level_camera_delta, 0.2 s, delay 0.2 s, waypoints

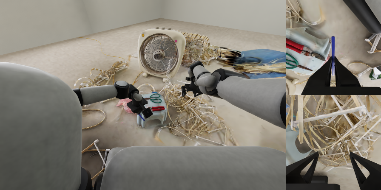R 346 546 526, 0 100 8, 100 0 3, 89. L -30 519 354, 1 100 -4, -80 -2 -60, 7. Base. Camera 733, 0 72 70, 100 0 0

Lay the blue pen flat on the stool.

R500501499500500500500 L517491514501485500493 B500500499
